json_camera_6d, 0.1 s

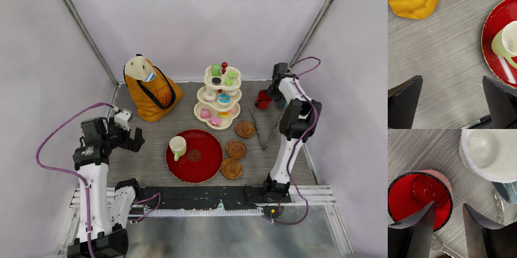R 455 -178 963, 42 5 91, 71 61 -36, 36. L -258 31 719, 34 -33 88, 91 36 -21, 85. Camera 854, -2 -50 -87
{"right": {"position": [0.455, -0.178, 0.963], "rotation": [0.567, -0.794, -0.218, 0.710, 0.606, -0.359], "gripper": 0.036}, "left": {"position": [-0.258, 0.031, 0.719], "rotation": [0.245, -0.875, -0.417, 0.910, 0.356, -0.214], "gripper": 0.085}}

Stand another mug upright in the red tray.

{"right": {"position": [0.458, -0.173, 0.975], "rotation": [0.564, -0.797, -0.214, 0.715, 0.602, -0.356], "gripper": 0.036}, "left": {"position": [-0.258, 0.031, 0.719], "rotation": [0.245, -0.875, -0.417, 0.910, 0.356, -0.214], "gripper": 0.086}}
